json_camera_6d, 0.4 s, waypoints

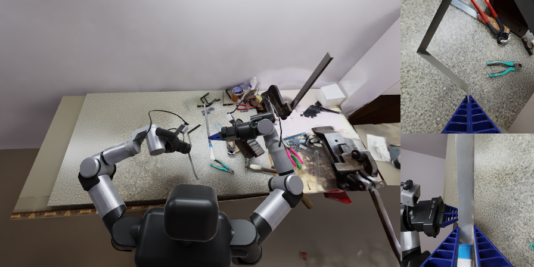R 54 24 937, -89 11 44, 46 26 85, 22. L -59 83 976, 49 17 85, 79 32 -52, 3. Camera 1046, 1 -49 -87
{"right": {"position": [0.054, 0.024, 0.937], "rotation": [0.024, -0.959, 0.284, 0.455, 0.264, 0.851], "gripper": 0.022}, "left": {"position": [-0.059, 0.083, 0.976], "rotation": [0.360, -0.933, -0.018, 0.792, 0.316, -0.522], "gripper": 0.003}}

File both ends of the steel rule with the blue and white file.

{"right": {"position": [0.074, 0.046, 0.920], "rotation": [0.025, -0.959, 0.282, 0.456, 0.262, 0.850], "gripper": 0.000}, "left": {"position": [-0.082, 0.053, 0.998], "rotation": [0.112, -0.987, 0.119, 0.871, 0.040, -0.489], "gripper": 0.000}}
